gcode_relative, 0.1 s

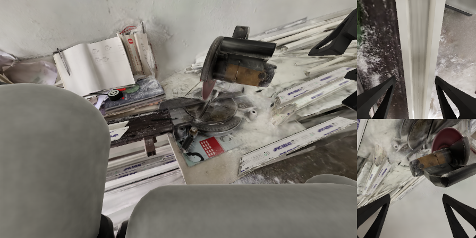R 326 -247 354, 78 1 -63, 30 87 39, 89. L 338 609 52, 0 0 -100, -96 -27 0, 69. Base. Camera 63 61 468, 70 0 -72, -1 -100 -1

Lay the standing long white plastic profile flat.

T2 G91 G1 X-0.3 Y0.0 Z-0.4 A0.0 B0.0 C0.0 S67.3
